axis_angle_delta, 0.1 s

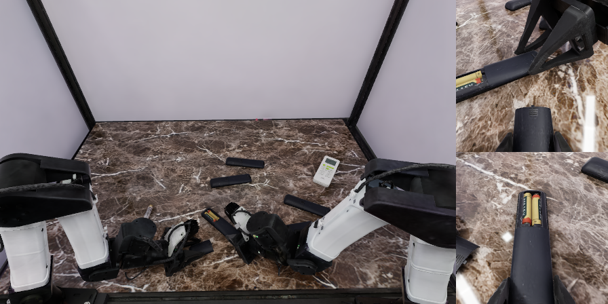R 192 -20 14, 53 61 -58, 76 -65 0, 37. L 148 76 12, 35 -82 -46, -92 -39 0, 37. Camera -174 -20 663, 73 3 -68, 4 -100 -1

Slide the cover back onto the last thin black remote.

right position: 0.0 0.0 0.0; gripper: 0.0
left position: 0.0 0.0 0.0; gripper: 3.1
